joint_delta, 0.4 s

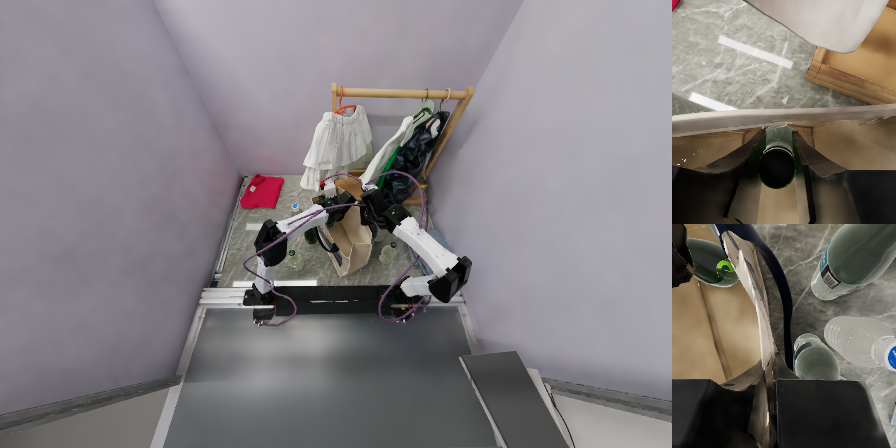R joints 36 77 76 -50 14 21, 287 -128 230, 65 18 -73, 21 -98 -6, 6. L joints -49 114 98 -43 -53 -55, 394 32 170, 80 30 -51, 37 -93 3, 26. Camera -171 11 957, 51 -2 -86, -1 -100 2

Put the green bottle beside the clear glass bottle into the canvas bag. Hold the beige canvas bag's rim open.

R500500500500500500494 L504489465477447500474
